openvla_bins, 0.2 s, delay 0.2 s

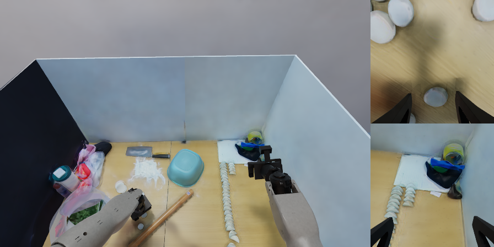R 340 180 831, 7 -15 99, 99 -12 -9, 89. L -223 453 938, -4 64 77, 77 -47 43, 48. Base. Camera 1020, 0 -68 -73

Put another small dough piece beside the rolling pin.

128 128 128 128 128 128 253 136 136 125 125 135 134 137 128 128 128
